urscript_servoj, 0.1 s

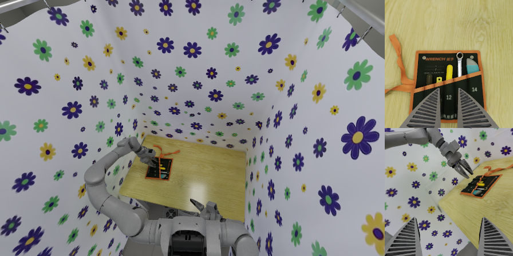R joints -143 4 9 -166 5 -43 66, 169 31 185, 40 87 -30, 65 -50 -57, 119. L joints -42 66 134 -87 -32 4 -64, 501 311 92, -1 -31 -95, -100 7 -1, 31. Camera -62 -25 1293, 62 2 -79, 3 -100 -1
servoj([-2.4951, 0.0647, 0.1532, -2.8981, 0.0875, -0.7536, 1.1556]) # right
rq_move(2) # right
servoj([-0.7247, 1.1441, 2.3332, -1.5257, -0.5624, 0.0644, -1.1120]) # left
rq_move(188) # left

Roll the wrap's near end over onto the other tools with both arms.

servoj([-0.6642, 1.1125, 2.3323, -1.4815, -0.5683, 0.0373, -1.0786]) # left
rq_move(182) # left
